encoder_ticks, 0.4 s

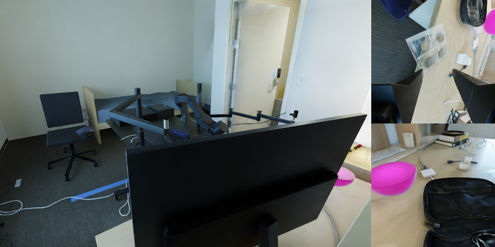R joints 6 66 26 -10 -14 -102, 284 71 74, 59 31 -75, 70 27 66, 50. Camera 876 -667 603, -76 55 -33, 59 81 0
2114,2804,2345,1932,1883,886,50

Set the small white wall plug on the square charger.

2106,2822,2200,2144,1848,724,51
